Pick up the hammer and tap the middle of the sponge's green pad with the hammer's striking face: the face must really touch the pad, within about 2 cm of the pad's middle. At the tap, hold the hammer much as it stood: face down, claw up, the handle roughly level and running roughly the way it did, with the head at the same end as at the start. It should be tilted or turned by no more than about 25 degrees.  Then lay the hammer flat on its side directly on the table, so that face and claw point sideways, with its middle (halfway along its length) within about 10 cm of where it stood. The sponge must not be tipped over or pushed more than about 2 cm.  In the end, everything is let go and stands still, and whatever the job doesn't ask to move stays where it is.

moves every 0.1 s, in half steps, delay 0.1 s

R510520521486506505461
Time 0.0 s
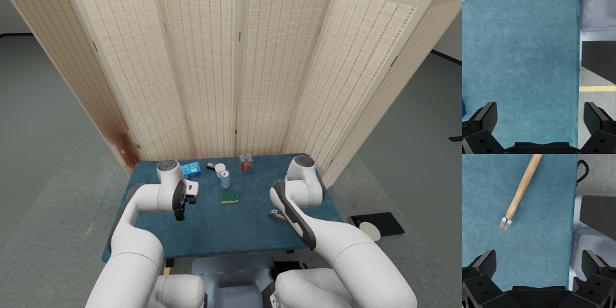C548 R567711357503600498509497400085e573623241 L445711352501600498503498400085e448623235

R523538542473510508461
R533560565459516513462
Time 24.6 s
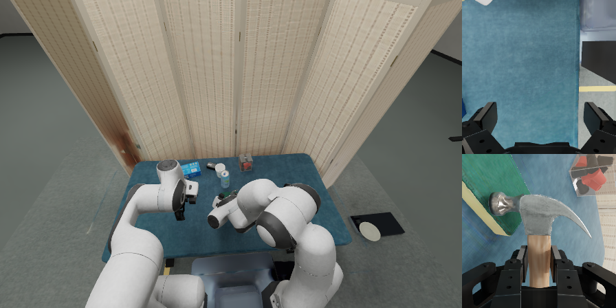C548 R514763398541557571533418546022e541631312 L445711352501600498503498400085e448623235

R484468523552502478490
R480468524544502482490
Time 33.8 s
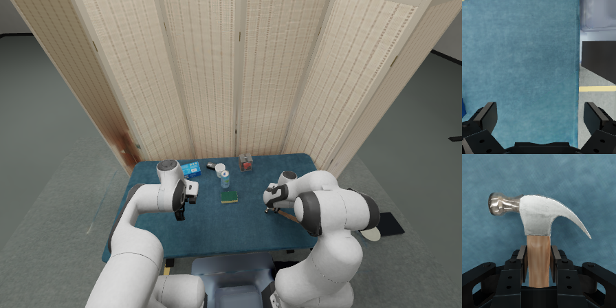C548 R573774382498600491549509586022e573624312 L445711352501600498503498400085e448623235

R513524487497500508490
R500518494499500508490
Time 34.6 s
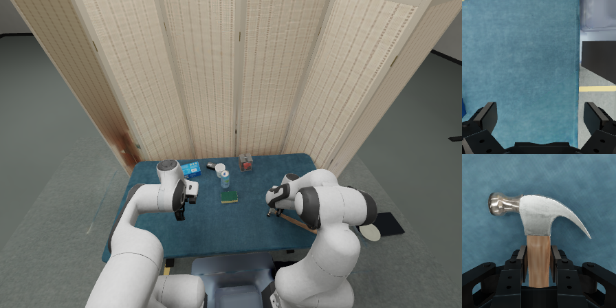C548 R576780380496599487549513586022e575627316 L445711352501600498503498400085e448623235

R494502501503500506516
R494502501503500506510
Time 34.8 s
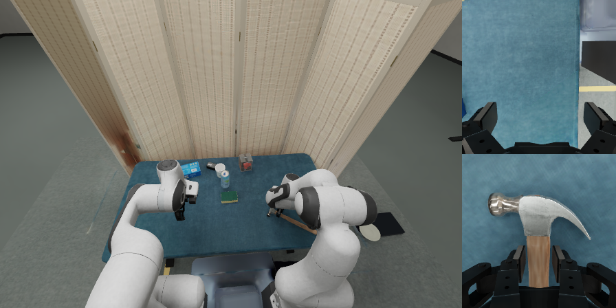C548 R576780380496599487549513586033e575627316 L445711352501600498503498400085e448623235

R496502500
R498502496
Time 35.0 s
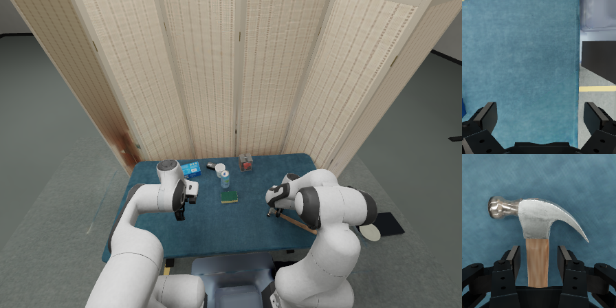C548 R575779381495599488549513586038e575627316 L445711352501600498503498400085e448623235

R498504496
R499502494
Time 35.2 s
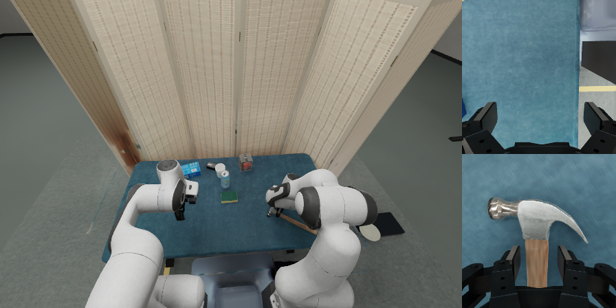C548 R575780381494599489549513586038e575627316 L445711352501600498503498400085e448623235

R499502494
R499500494
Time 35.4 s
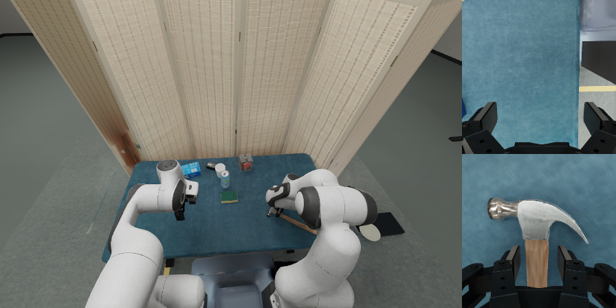C548 R575780381494599489549513586038e575627316 L445711352501600498503498400085e448623235

R500500496
R500486498500500498506
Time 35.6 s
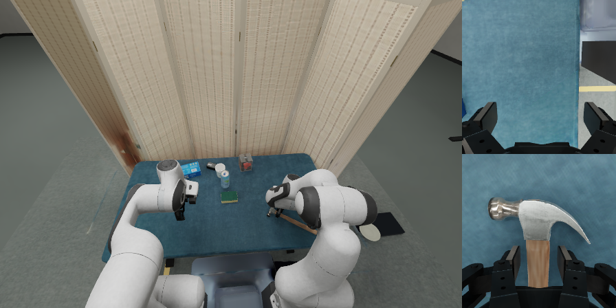C548 R575780380494599489549513586038e575627316 L445711352501600498503498400085e448623235

R502474502500500498506
R504448504500500498513
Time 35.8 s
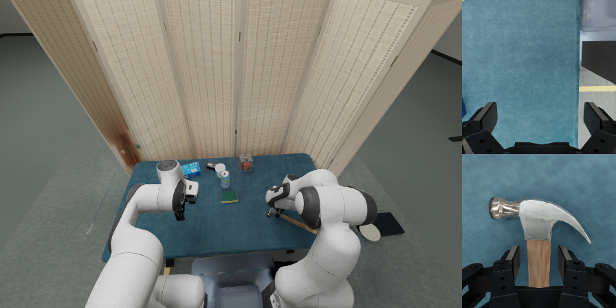C548 R575780380494599488549513586041e575627316 L445711352501600498503498400085e448623235

R503422508500500498508
R507388511500500500517
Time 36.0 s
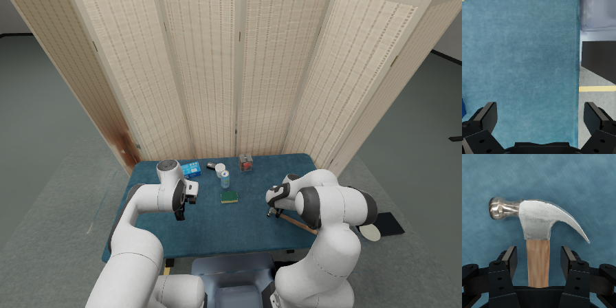C548 R575779381494599489549513586048e575626315 L445711352501600498503498400085e448623235

R509364511500500498511
R509356509500500498513
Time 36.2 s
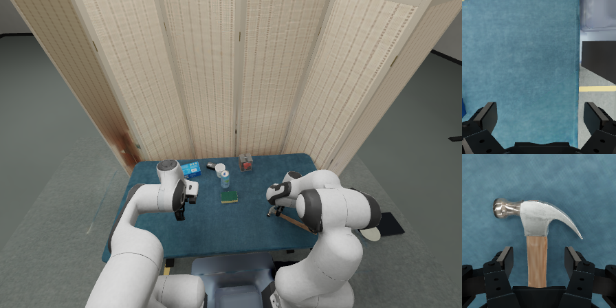C548 R575773382493599489549513586056e575624312 L445711352501600498503498400085e448623235

R507360507
R506400499
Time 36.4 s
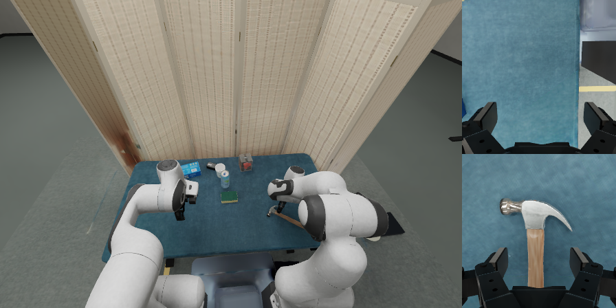C548 R576764383494599489549513586063e574621305 L445711352501600498503498400085e448623235

R504438494
R505470490
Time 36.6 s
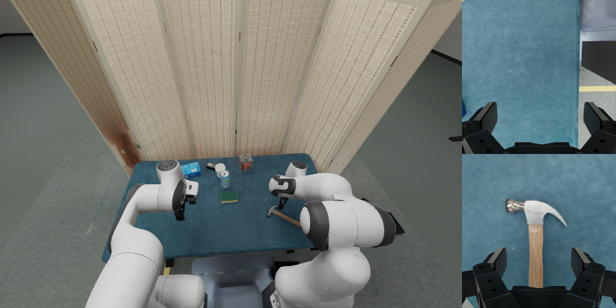C548 R576757384494599490549512587065e573619300 L445711352501600498503498400085e448623235

R503486490
R503490490
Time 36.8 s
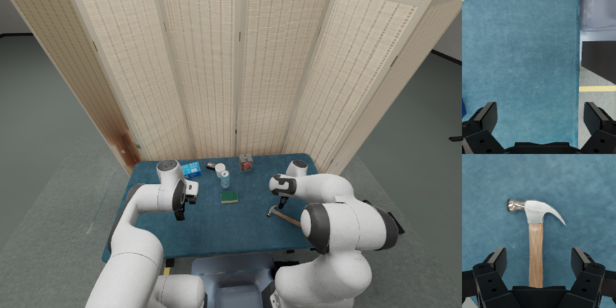C548 R576755384494599490549512587065e573619298 L445711352501600498503498400085e448623235

R505490492
R504488496
